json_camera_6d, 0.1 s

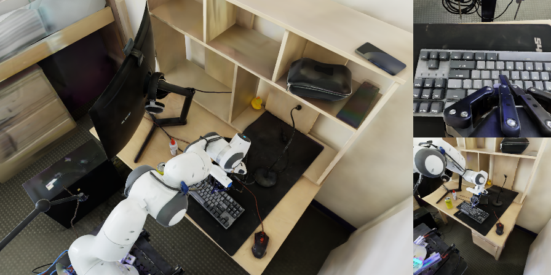R 32 267 1375, -38 78 50, -71 -59 39, 0. Camera 1368, 0 -55 -83
{"arm": {"position": [0.032, 0.267, 1.375], "rotation": [-0.601, 0.207, -0.772, -0.705, -0.592, 0.390], "gripper": 0.000}}

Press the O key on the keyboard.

{"arm": {"position": [0.031, 0.268, 1.374], "rotation": [-0.598, 0.211, -0.773, -0.709, -0.589, 0.387], "gripper": 0.000}}
